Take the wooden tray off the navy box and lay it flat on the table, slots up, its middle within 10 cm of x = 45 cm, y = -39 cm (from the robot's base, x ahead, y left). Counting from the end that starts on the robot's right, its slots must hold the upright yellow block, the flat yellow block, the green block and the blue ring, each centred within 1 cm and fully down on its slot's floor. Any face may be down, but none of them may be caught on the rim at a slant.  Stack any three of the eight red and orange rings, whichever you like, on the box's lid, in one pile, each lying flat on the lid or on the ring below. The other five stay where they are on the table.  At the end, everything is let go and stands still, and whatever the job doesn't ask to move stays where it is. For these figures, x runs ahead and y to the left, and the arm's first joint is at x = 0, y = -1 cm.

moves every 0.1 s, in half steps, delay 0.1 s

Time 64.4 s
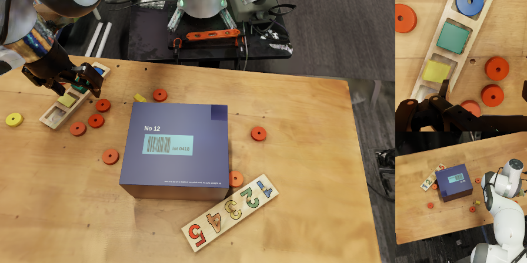C563 R438626335509599508600491496082e488507422

R560498520494438508500
R562500519494438508500
R562500519494438506500
R560500520494438506500
R559500518493438505500
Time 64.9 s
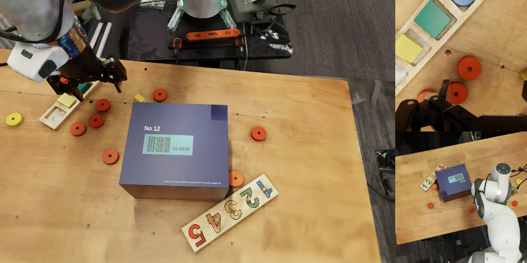C563 R449626335504600506595494530082e492503426

R557500518493438505500
R559502518493438505500
R558504516491438505500
R556506516493440505500
R552506516493446505500
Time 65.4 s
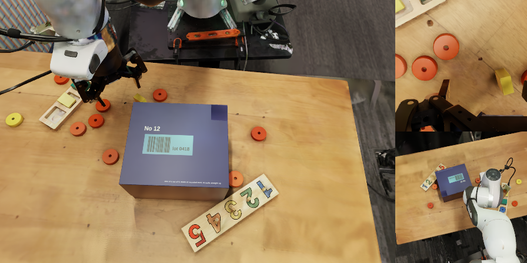C563 R461626335502600502579497561082e495501430

R539504516495456504500
R529510515497470503500
R518516515499480503500
R513518514499486503500
R511520513499490503500
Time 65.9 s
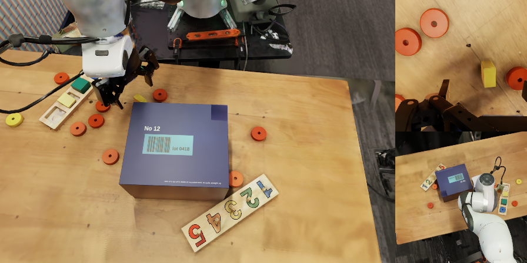C563 R467628335501600500569499572082e497500431

R510520511499490503500
R511522509499492503500
R511522507501492502500
R508518506501492502500
R506516504501492502500
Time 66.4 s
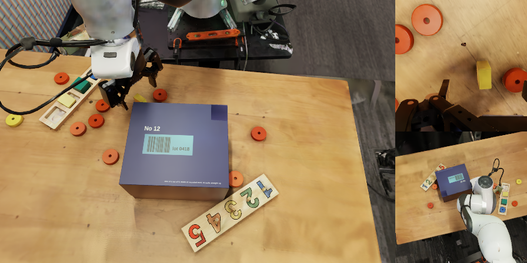C563 R469630336501600500568499573082e497500431

R503514503501494502500
R501512504501494502500
R499512503501494502500
R499512503501494502500
R499512503501494502500
R497508503
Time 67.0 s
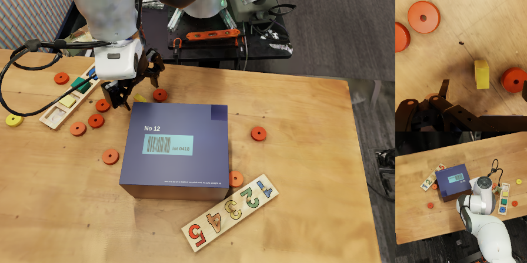C563 R470631336501600500567499574082e497500431

R494504502
R494500502
R496498501
hold
hold
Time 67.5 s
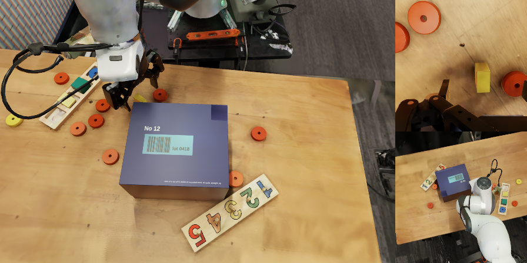C563 R469632337500600500566500575082e497500430

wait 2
R494506500500490500500
R489514499500482500500
R489514499500484500500
R492512501500490500500
R496510499500496500460
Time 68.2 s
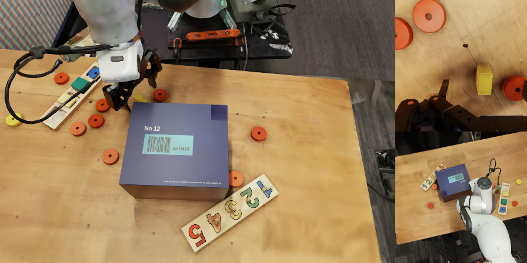C563 R468633337500600500560500580082e497501430

R496506499500498500460
R498504501500498500460
R498504501500500500460
R498504501500500500460
R498504501500500500460
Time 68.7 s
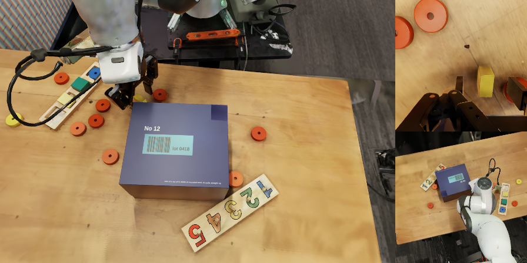C563 R468634336500600500559500580044e497501429

R498502501500500500460
R500500500500500500464
R500500500500500500473
R502498499500500500482
R502498499500500500484
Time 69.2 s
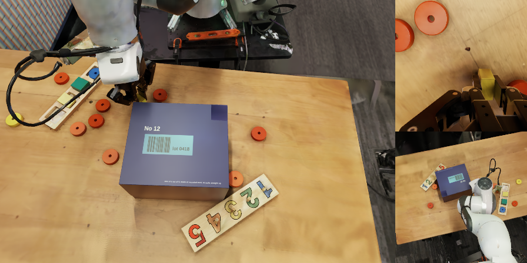C563 R467634337500600500559500580016e497501429

R502498499500500500484
R502498499500500500484
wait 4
R500488500
R500478500
R487462498500512500490
R475448496500524500490
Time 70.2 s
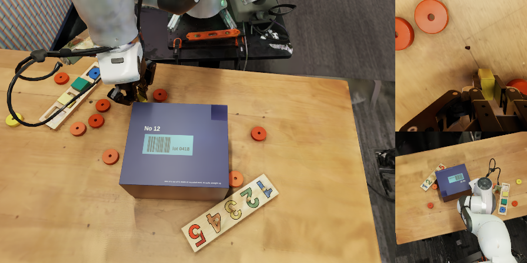C563 R467633336500600500560501580016e497501430

R460446495502538499490
R452450496504548499490
R444460496504552499490
R441470495503554497490
R440478493503556497490
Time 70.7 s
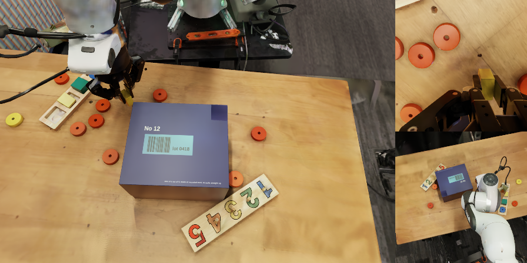C563 R458626334499600498578502563016e496500431

R442484491505556496490
R443490488505558496490
R444494484505558496490
R443498482505558496490
R440500480504558494490
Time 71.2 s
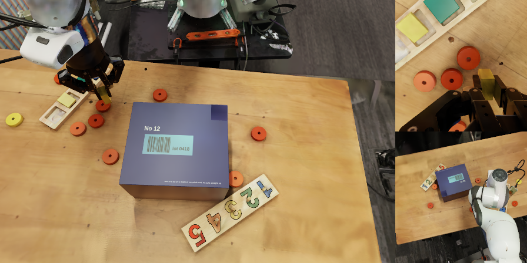C563 R447623333498600498594503534016e493501430

R440500480504558494490
R440502480504558494490
R442502480504558494490
R442502480504556494490
R443502477504556494490
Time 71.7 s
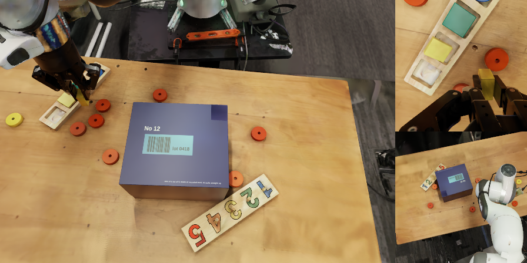C563 R435622331498600498600502501016e490504425

R442504478502558495490
R442506478502558495490
R442508478502558495490
R444510479504554494490
R449510480504548494490
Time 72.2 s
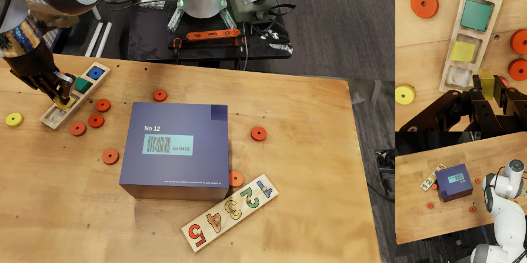C563 R424623330497600498596502471016e487507421

R459510480504540494490
R473516482504526494490
R484522484502516495490
R492524488502510495490
R494524489502508495490
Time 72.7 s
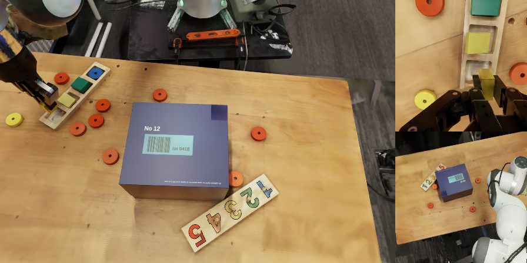C563 R417626328498600499589502455016e484511417

R494522489502506495490
R492520488501506496490
R492520488501506496490
R494516487
R495510487
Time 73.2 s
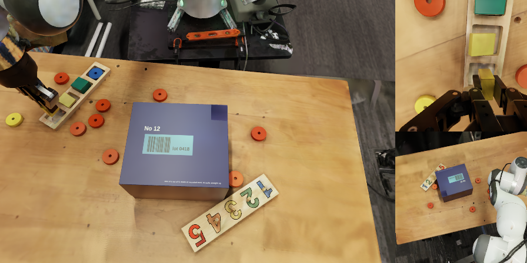C563 R416629328499600500589501454016e483513415

R499506485
R500504487
R502502489
R502504489
R501504491
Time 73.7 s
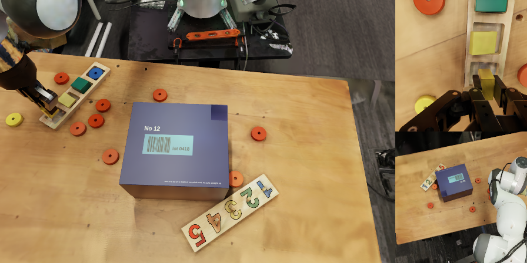C563 R416629327500600500588500453016e482513414

R501504496
R501502497
hold
R503496503
R503496503
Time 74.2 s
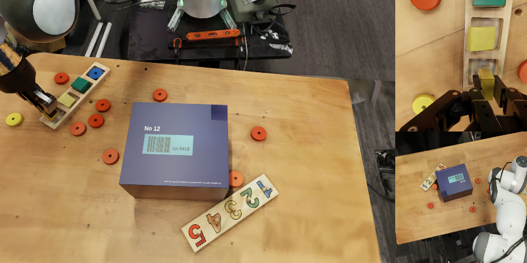C563 R416630326500600500588500452016e482514413

R503498503
R501498504
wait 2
R501498504
R504498505
R505498507
R505498509
R505498509
R505500509
R505500509
R505498509
R505498507
R505498507
R504496505
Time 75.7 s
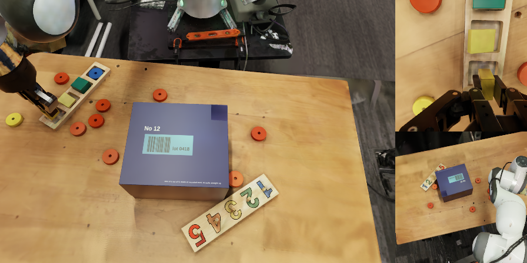C563 R416630327501600501588500452016e482514413

R501496504
hold
hold
hold
R497502497
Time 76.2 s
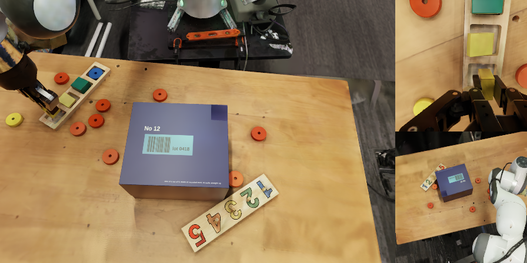C563 R416629328501600500588499452016e483513414

R497502497
R497502497
R497502497
R497502497
R499502496
R499502498
R499508498
R499512496
R499518496
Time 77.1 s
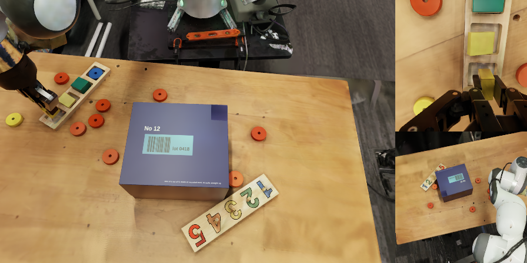C563 R416630328500600500588500452016e483513414

R499520496
R499524496
R498524494
R500520494
R499514492
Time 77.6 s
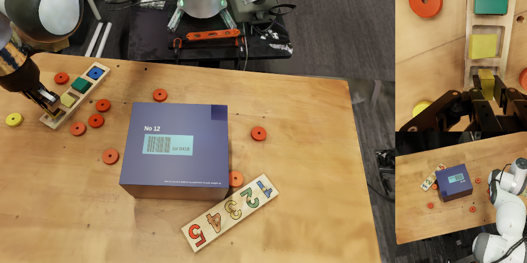C563 R416632328500600500588500452016e482514413

R499510492500500500519
R499508492500500500518
R500508494500500500518
R500508494500500500511
R500508494
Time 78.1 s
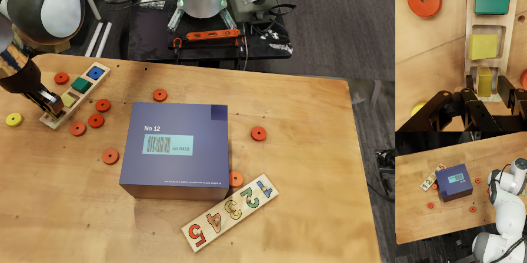C563 R416633328500600500588500452034e482514413

R498506494
R498502494
R497500497
R496498495
R497496497
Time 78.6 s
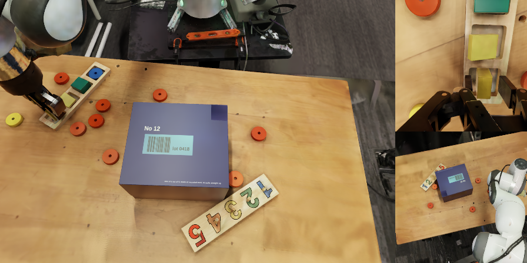C563 R416634328500600500588500453034e482515412

R497498497
hold
R501500504500500500516
R505498509502500499516
R512498523502500499527
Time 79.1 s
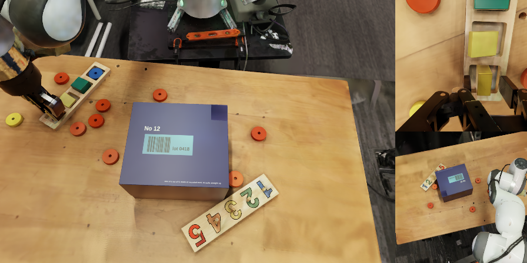C563 R416633327499600500588500453045e482515412

R519498536502500499518
R521498535500500500511
R523498541
R526494544
R526490546
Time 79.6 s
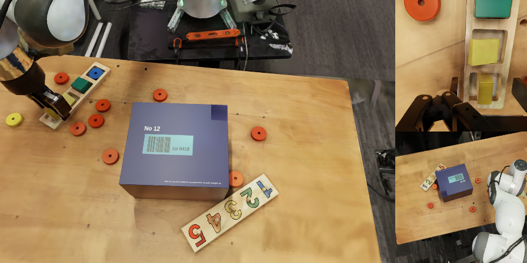C563 R417635329500600500588500452063e482514413

R526488544
R524488538
R523490536
R523492536
R523494536
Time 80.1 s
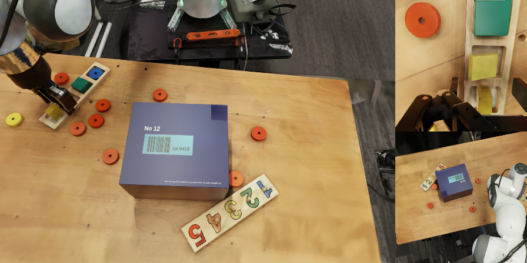C563 R419635333500600500588500452063e483512415

R522492533
R519490530
R517488524
R514488523
R514488521
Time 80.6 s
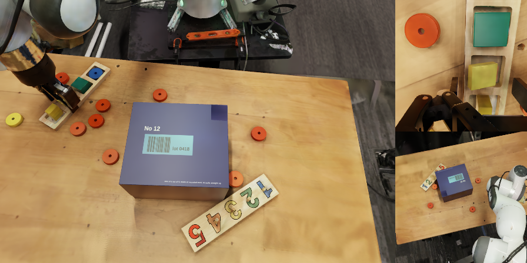C563 R420636335501600500587500451063e484511416

R513488519
R512490517
R509492514
R503496509
R499498504
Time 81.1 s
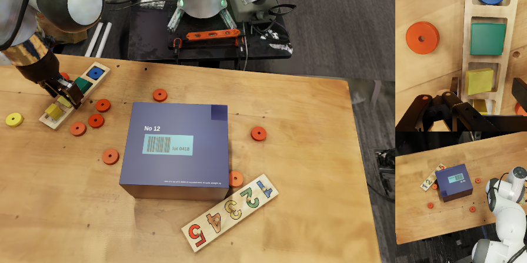C563 R422634337500600500588500453063e485509419

R496502501
R495502498
R495504498
R497504497
R497504497
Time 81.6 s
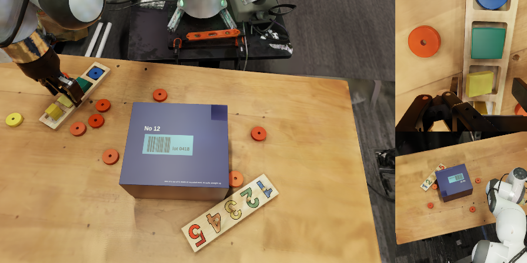C563 R422634338500600500588500453063e485508419

R496504495
R497504497
R497504497
R497504497
R496504495502502499484
R496502495502502499484
R498502494502502499487
R499500496
hold
